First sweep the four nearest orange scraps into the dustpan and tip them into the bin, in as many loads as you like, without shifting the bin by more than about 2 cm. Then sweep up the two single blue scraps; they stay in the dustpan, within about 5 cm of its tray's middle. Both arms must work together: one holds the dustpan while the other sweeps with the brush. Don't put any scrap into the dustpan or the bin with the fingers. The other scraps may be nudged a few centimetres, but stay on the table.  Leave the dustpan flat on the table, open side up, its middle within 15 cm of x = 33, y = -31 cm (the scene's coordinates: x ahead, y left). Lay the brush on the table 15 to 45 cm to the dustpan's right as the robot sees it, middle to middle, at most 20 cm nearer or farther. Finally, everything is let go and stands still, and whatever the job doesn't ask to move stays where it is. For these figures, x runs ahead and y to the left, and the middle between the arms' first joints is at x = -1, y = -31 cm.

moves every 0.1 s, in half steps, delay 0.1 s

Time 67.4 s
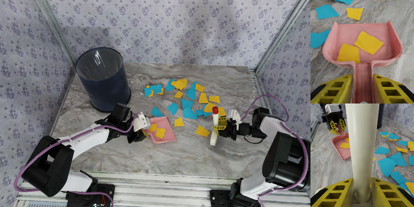C557 R568689345409533525528504596023 L488702344568570519532494406025

R500498497 L516480507509504489490
L514480506507504490490
L514480506507504490490
L514480506507504490490
L514480506507504490490
L514480506507504490490
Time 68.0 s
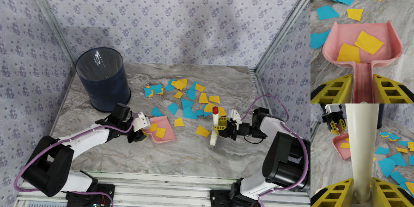C557 R568689345409533525528503596023 L488702345569570519532494406025

L514480506507504490490
L514480506507504490490
L513482504507504490490
L510484504506502492490
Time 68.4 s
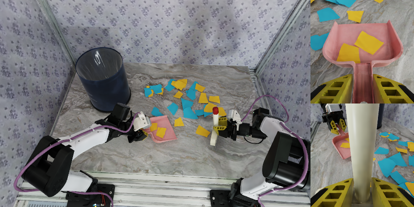C557 R568689345409533526528503596023 L488701345570569520532495405025

L507490501503502494490
L504492499
L501494499
L501494499
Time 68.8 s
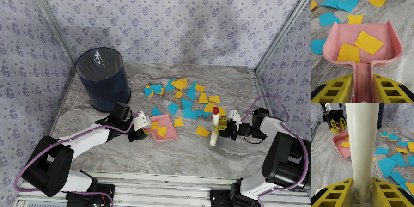C557 R568689345409533526528503596023 L489700346571567520531496405025

L501494499
L500502503501504499490
R499498499501504499490 L500510506500508500490
R499498499500506500490 L497518508501510501490
R499498501500508500490 L497524511500512503490
R501500510500508500490 L496524513501512501490
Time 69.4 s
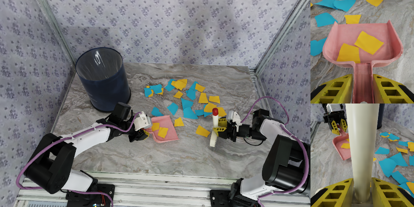C557 R568689344409533527529502596023 L490702345572568517527495404025

R503502511500508500490 L493522516501512501490
R503500511500508500490 L493520516501512501490
R501500510500508500490 L493522516501512501490
R501498510500510500490 L493522513500512503490
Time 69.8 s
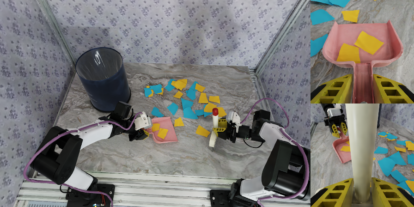C557 R568689343410533530533503595023 L490705347572568513522495403025

R503500511501510499490 L491526508500512503490
R501500513501510499490 L491518506499510501490
R503500514501508499490 L490516499497506503490
R503500514500508497490 L489514497
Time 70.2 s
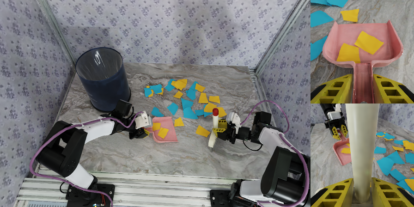C557 R567689343411532534537503593023 L491707349573568511517497401025

R503502514500508497490 L489514494494502503490
R503504514501508496490 L489514494494500503490
R503508514501510496490 L489514494494500503490
R504518516501508496490 L487514496494500503490
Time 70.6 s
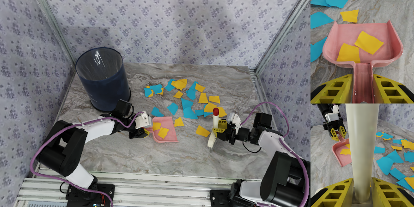C557 R567689342412531537540505592023 L491707349573568510516498401025

R504526516503506494490 L489514494494500503490
R507530518503504494490 L489516494493500504490
R507530518501504493490 L489514494493500504490
R507532518500502494490 L487514496493500504490
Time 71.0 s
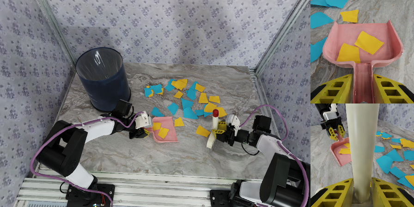C557 R567691342413530539542504591023 L491707349573568510516498401025

R506526517500502494490 L487516496493500504490
R506528514500502494490 L489516494493498504490
R504528513500502494490 L487516493493498504490
R504532513500502494490 L487516493493498504490
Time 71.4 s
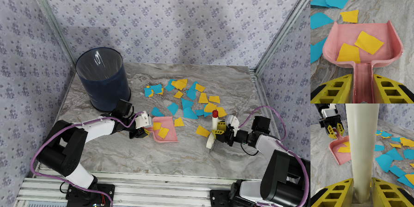C557 R567694342413530539542504591023 L491707349573568510515499401025

R503530514499502493490 L487516493493498504490
R504524516500502494490 L487516493493498504490
R504518516500502494490 L487516493493498504490
R506516514497502494490 L487514493493498504490
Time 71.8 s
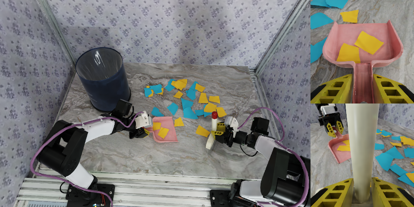C557 R568695342413530539542503591023 L491707349573568510515499401025

R504516513497502494490 L487514493493498504490
R504516513496502496490 L490514493493500504490
R503516511496502496490 L490514493494500503490
R504516513496502496490 L490514493494500503490
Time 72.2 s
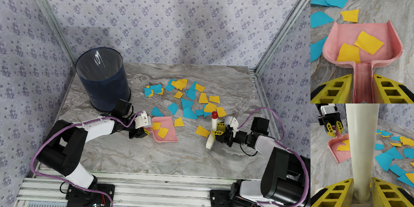C557 R568696343413530539542503591023 L490707350573568510516498401025

R504516513497502494490 L493512493496500504490
R504516513497502494490 L493512493496500504490
R504516513497502494490 L493512493496500504490
R504516513497502494490 L493512493496500504490
R504516513497502494490 L493512493496500504490
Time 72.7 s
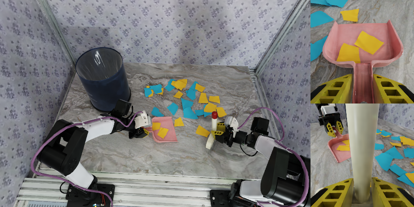C557 R568696343413530539542503591023 L490707350573567510516497401025

R504514510496502496490 L493512493496500504490
R503514509496502496490 L493510493
R503512506493504496490 L493510493
R504512504493504496490 L493510493
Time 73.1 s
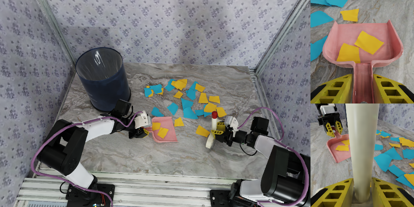C557 R568696344413530539542501591023 L490707350573567510516497401025

R503512503493504496490 L493510493
R503514503493502496490 L493510493
R503514503493502496490 L494508494
R503512503493502496490 L494508494
R503512503493502496490 L494508494
R503512503493502496490 L494508494
R503512503494502494490 L494508494
R503512503494502494490 L494508494
R503512503494502494490 L496508496
R503512503494502494490 L496508496
R486510508496496496490 L496508496
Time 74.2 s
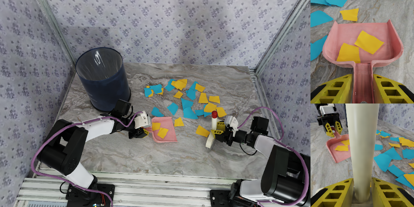C557 R568696344413530540542501591023 L490708350573568509515497401025

R469508511496488496490 L496508496
R452508514496480496490 L496508496
R445508515494476497490 L496506496
R442508515494476497490 L496506496
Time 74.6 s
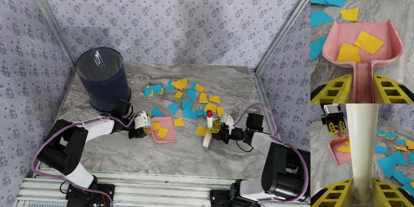C557 R562696346410531532534500594023 L490708350573568509515497401025

R443508514494474497490 L496506496
R443508511494474497490 L496506496
R446508508494474497490 L496506496
R449508503494474497490 L496506496
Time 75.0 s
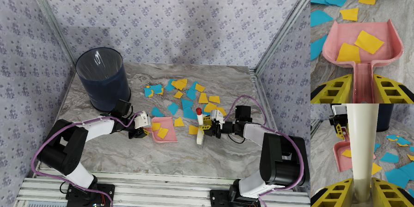C557 R552696350407531518519500598023 L490708350573568509515497401025

R451508498494474497490 L497506497
R456508495496476499490 L497504497
R459508493496478499490 L497504497
R465510490496480499490 L497504497
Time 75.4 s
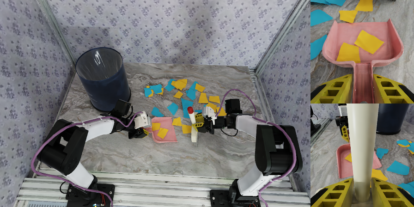C557 R544696352405532506506500600023 L490708349573568509515497401025

R466510491496480499490 L497504497
R468510490494480497490 L497504497
R470510490494480497490 L497504497
R470510487494480497490 L497504497
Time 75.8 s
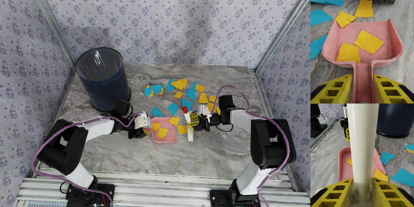C557 R539696354405532497497500600023 L490708349573568509515497401025

R473510487496482499490 L499504499
R473510484496482499490 L499504499
R473510484494482497490 L499504499
R475510486494482497490 L499504499
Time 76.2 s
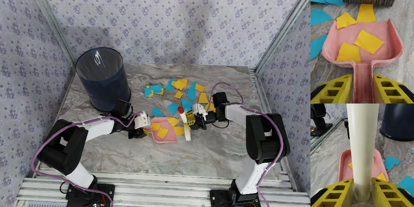C557 R534696354406532489488500599023 L490708349573568509515497401025

R475510486494482497490 L499504499
R477510486496484499490
R479510484496484499490
R476510484494482500490
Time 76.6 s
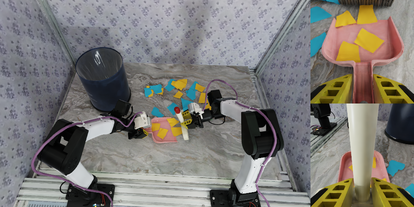C557 R531696355407533482481500598023 L489709349572569509515496401025

R473510484494482500490
R477512483496482499490
R480512480494484497490
R486512483494488497490
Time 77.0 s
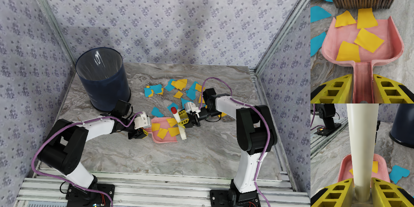C557 R527696355408532476474500597023 L489709349572569509516496401025

R486512483494488497490
R486512483494486497490 L503496500
R487512484494488497490
R486512483494488497490
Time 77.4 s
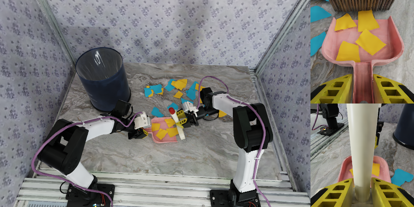C557 R525696355410532471470500595023 L489709349572569509516496401025

R486512483494488497490
R489512483494490497490
R493512484494492497490
R497512483494494497490
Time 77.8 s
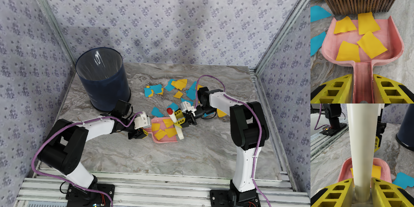C557 R523696355411532468466500594023 L489709349572569508516496401025

R497512486494494497490
R499512487494494497490
R499512487494496497490
R499512487494496497490
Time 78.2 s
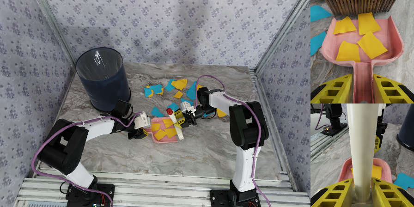C557 R522696355411532467465500594023 L489709349572569508516496401025

R499514487494496497490
R499512487494496497490
R499514487494496497490
R499512487494496497490
R499512487494496497490
R499514487494496497490
R499512487494496497490
R499512487494496497490
R501496487494496497490
R503480489494496497490
R510456490494498497490 L499496499501500493490
R514432494 L494494497504498487490
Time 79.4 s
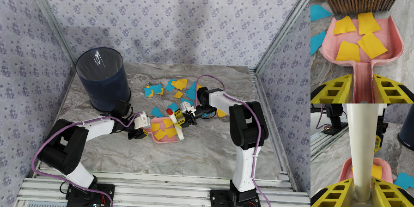C557 R523696355412533466465500594023 L489709349572569508516495401025

R527424516494506503490 L494492494503498483490
R535422538496512504490 L496488496503498477490
R541432544494516506490 L501482504506498477490
R531452526493512504490 L500470506509498472490
